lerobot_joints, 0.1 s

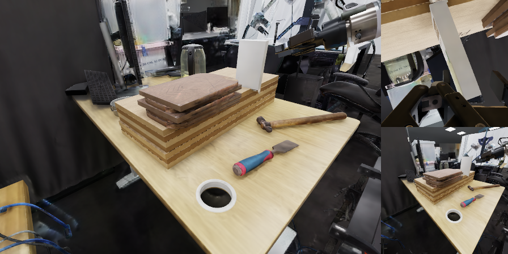R joints 17 -21 -43 -156 103 143 -123, 494 -97 255, 85 38 -36, -25 90 35, 57. Camera 164 513 357, 70 -51 -50, -61 -79 -4
{"j1.pos": 17.5, "j2.pos": -21.5, "j3.pos": -43.2, "j4.pos": -155.9, "j5.pos": 103.5, "j6.pos": 143.4, "j7.pos": -122.6, "grip.pos": 64}

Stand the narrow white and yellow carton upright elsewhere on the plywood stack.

{"j1.pos": 18.8, "j2.pos": -14.8, "j3.pos": -49.8, "j4.pos": -160.1, "j5.pos": 119.7, "j6.pos": 128.0, "j7.pos": -146.6, "grip.pos": 63}
